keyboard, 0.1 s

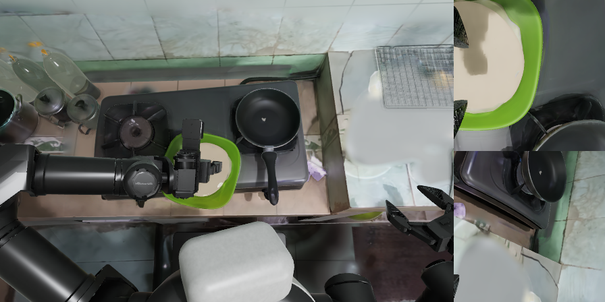R 444 799 112, -32 59 74, 92 2 39, 92. L -73 894 214, 12 93 36, 99 -8 -13, 56. Camera 1193, -1 96 27, 100 1 0

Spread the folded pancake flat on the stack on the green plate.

L> a19 r13 w2 k1 e2 l2 z18
